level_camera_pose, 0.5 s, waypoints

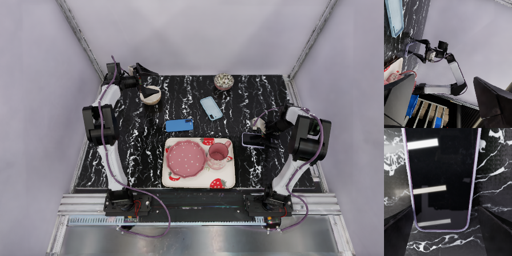R 361 959 481, -43 90 4, 11 1 99, 87. L -179 751 681, 92 19 35, 9 -95 30, 87. Camera 976, -1 87 50, 100 1 0
R590740370457590504511501599087 L455688420592519535509405530087

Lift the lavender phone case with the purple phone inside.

R587741369459591504513501599037 L456687421592521534503411546088
